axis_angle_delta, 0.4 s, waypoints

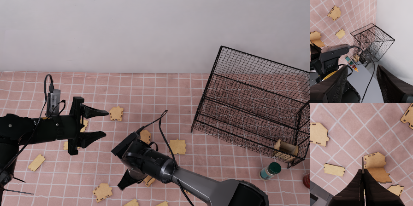R 220 52 82, 0 1 -100, 71 -70 -1, 2. L 304 143 287, 34 -76 -56, 73 -17 67, 50. Camera 18 8 939, 47 0 -88, 0 -100 1

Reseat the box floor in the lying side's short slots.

right position: 0.1 -0.6 -1.0; rotation: -0.64 0.50 -0.58 1.7; gripper: 0.0
left position: 0.2 0.1 -0.1; rotation: 0.68 0.51 0.53 0.2; gripper: 5.1
